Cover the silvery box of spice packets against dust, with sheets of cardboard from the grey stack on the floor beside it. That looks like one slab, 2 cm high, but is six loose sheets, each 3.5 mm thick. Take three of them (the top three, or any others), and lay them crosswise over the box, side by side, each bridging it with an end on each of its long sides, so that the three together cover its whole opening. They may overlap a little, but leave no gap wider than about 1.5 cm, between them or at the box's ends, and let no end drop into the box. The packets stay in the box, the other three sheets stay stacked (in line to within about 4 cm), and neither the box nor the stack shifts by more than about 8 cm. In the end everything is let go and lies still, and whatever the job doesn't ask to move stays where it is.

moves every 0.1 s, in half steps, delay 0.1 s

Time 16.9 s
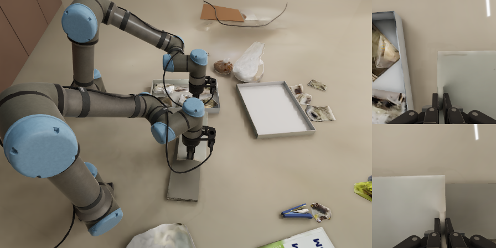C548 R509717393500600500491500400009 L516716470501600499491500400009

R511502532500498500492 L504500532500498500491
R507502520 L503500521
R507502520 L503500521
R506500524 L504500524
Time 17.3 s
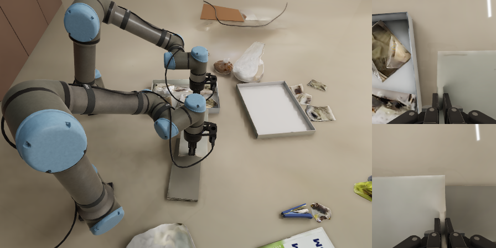C548 R511717398500600500491500400009 L517716475501600499491500400009

R508502533 L506500533
R509502531 L507500531
R509502531 L507500531
R511500532 L507502531500498500491
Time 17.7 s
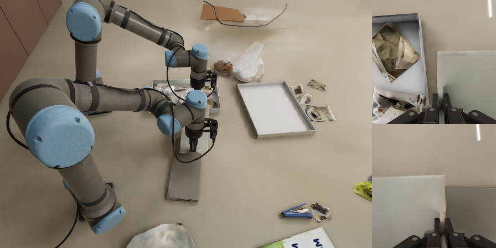C548 R512717403500600500491500400009 L518716481501600499491500400009

R511502532500498500492 L506502533
R507502520 L505502522
R505502522 L505500522
R506500524 L506502524
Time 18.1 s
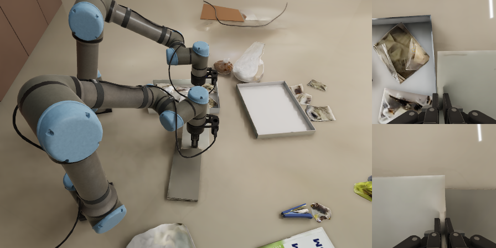C548 R514717408500600500492500400009 L519716486501600499492500400009

R509502531 L508502533
R509502531 L507502531
R509502531 L507502531
R509502531 L507502531500498500491
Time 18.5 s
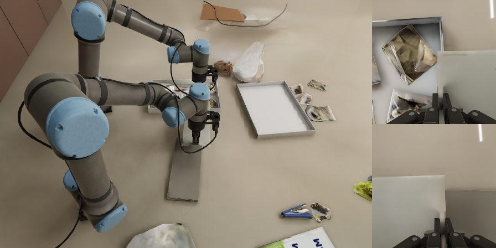C548 R515717414500600500492500400009 L520716491501600500492500400009

R509502531500498500492 L506502533
R505502522 L503502521
R507502522 L505500522
R507502522 L506500524
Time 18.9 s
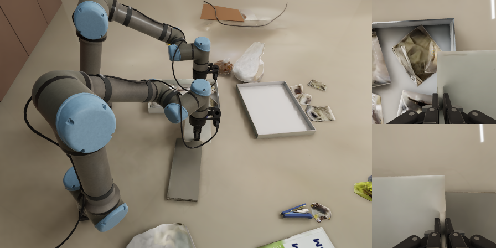C548 R517717419500600500493500400009 L521716496501600500493500400009

R511502532 L509502531
R509502531 L507502531
R509502531 L507502531500498502491
R509502531 L506500533
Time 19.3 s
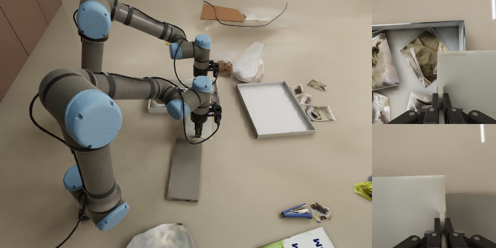C548 R518717424500600500493500400009 L523716501501600500493500400009

R509502531500498500492 L506502533
R507504522 L505502522
R505502520 L505502522
R506502524 L504502524
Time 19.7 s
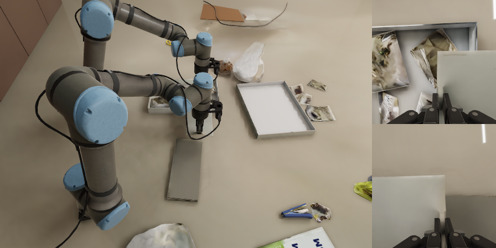C548 R520717429501600500494500400009 L524716506500600499494499400009

R509502531 L506502533
R509504531 L507502531500498500491
R509502531498498501492 L507502531
R509502531 L507502531
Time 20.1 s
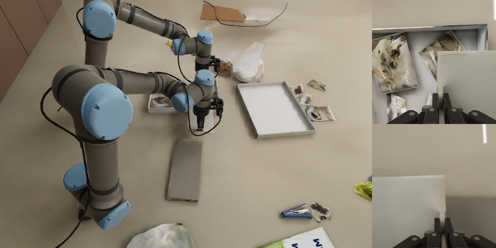C548 R521717434501600500494500400009 L525716511501600499495499400009

R509502531 L506502533
R505504520 L505502522
R505502522 L505502522
R506502524 L504502524
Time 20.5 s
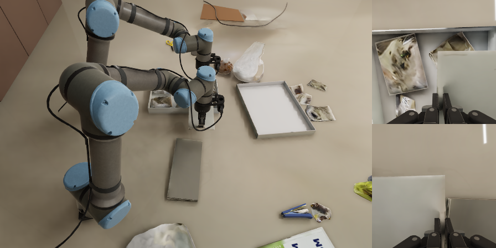C548 R523717439500600499495499400009 L526716516501600500495500400009

R510502533 L507500531
R509504531 L507502531
R509502531 L507502531500498500491
R509502531500498500492 L506502533
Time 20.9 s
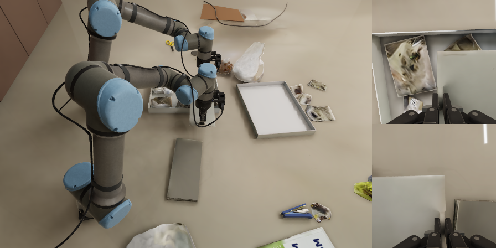C548 R524717444500600499495499400009 L527716522501600500495500400009

R511502532 L507500531
R507504520 L505502522
R505504520 L503502519
R506502524 L504502524
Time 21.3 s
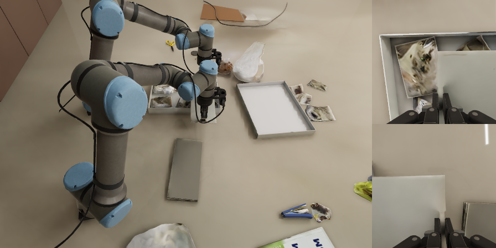C548 R526717449500600500496500400009 L528716527501600500496500400009

R508502533 L507502531
R509502531 L506502533
R509504531 L507502531500498500491
R509502531 L507502531
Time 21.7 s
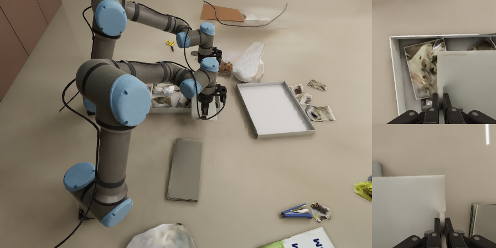C548 R527717454500600500496500400009 L529716532501600500496500400009

R509504531500498500492 L507502531
R505502522 L505502522
R507504522 L505502522
R506502524 L504502524
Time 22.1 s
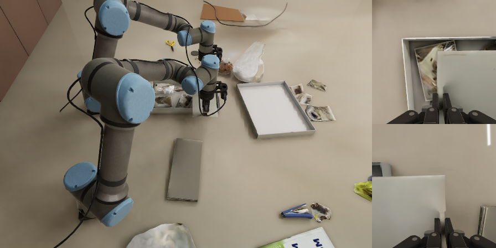C548 R528717459500600500497500400009 L530716537501600500497500400009

R509504531 L507502531
R509504531 L507502531500498502491
R509504531 L507502531
R509502531 L506502533
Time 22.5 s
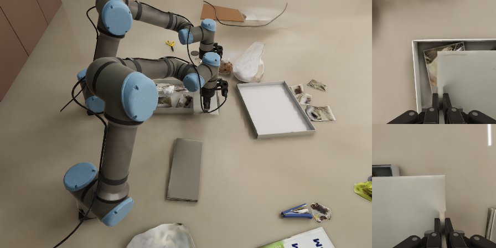C548 R530717465500600500497500400009 L532716542501600500497500400009

R509502531500498500492 L507502531
R507504522 L505502522
R507506520 L505504520
R507510522 L504508524
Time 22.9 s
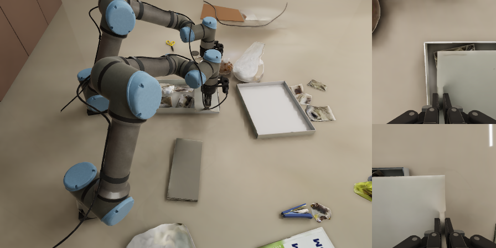C548 R532717470501600500498500400009 L533716547501600500498500400009

R509510531 L507510531
R505510522 L503508521
R506512518 L504512517
R504516516 L504516516500498500491
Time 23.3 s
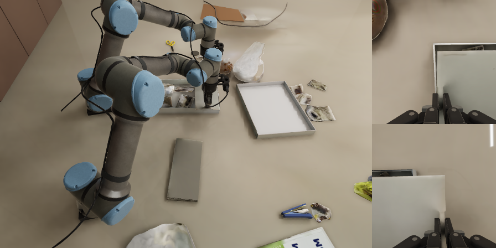C548 R533718474500600500498500400009 L534717552500600500498500400009

R505520520 L505518520
R504518517 L504516517
R503514513 L503512513
R504514509 L502514509
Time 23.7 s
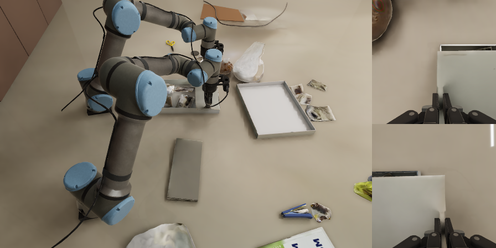C548 R534720477500600500498500400009 L534720555500600500499500400009

R502516507500498500492 L502514507
R502518507 L502516507
R500516506 L500516506
R500516506 L500514506
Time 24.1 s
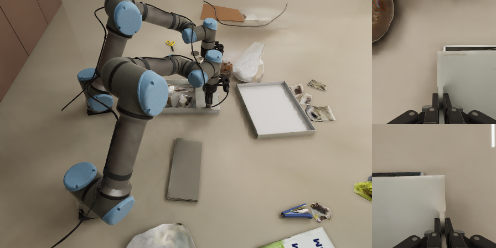C548 R534723478501600500499500400009 L535722556501600500499500400009

R500514506 L501514504
R501514504 L501514504
R501512502 L500512502
R501510502 L500510502
